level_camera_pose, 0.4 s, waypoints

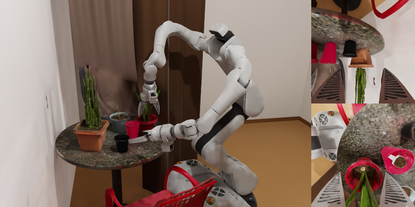R -44 725 1790, -4 96 26, -96 4 -28, 118. L -97 724 1455, -78 36 51, -55 0 -84, 111. Camera 895, 0 34 94, 100 0 0
R489681697496596526404504472118 L476681614422536551445500416111

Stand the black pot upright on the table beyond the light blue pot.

R489681698495596526404503471119 L476681614422536551445500416112
